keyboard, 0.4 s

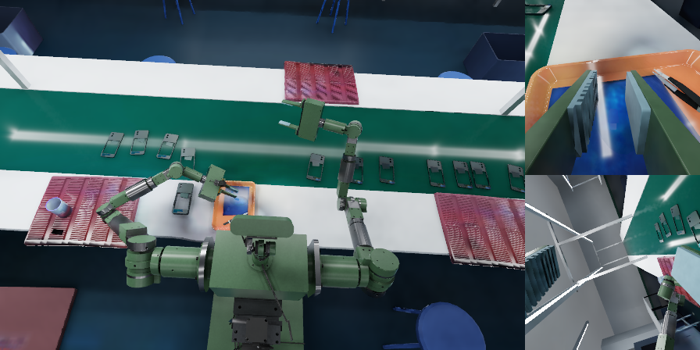R 106 862 788, -92 8 39, -7 93 -35, 86. L -102 1182 581, 86 47 -19, -22 0 -98, 21. Camera 1247, 2 87 50, 100 -2 0

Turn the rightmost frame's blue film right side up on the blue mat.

L> a1 f4
